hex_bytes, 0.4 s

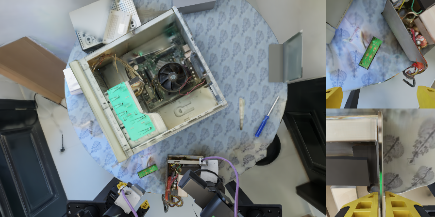R 106 779 -248, 1 100 0, 100 -1 -2, 3. L -129 711 -273, 37 88 28, 81 -17 -56, 74. Camera 857, -5 100 1, 100 5 0

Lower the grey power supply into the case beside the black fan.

7ED81675A85D7EA7DFFFF8C79A37857D29E95D920D
